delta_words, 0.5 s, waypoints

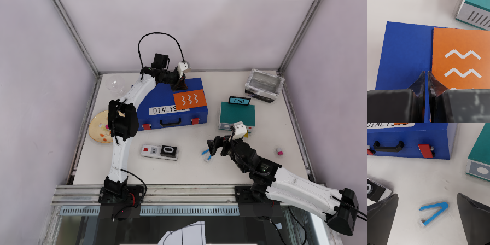R 128 804 380, -42 27 87, 90 24 36, 84. L -14 811 681, 83 52 20, 23 0 -97, 0. Camera 962, -2 86 50, 100 3 0

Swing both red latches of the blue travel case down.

R right 0 L right 6 up 10 away 1 cw 4 tipright 1
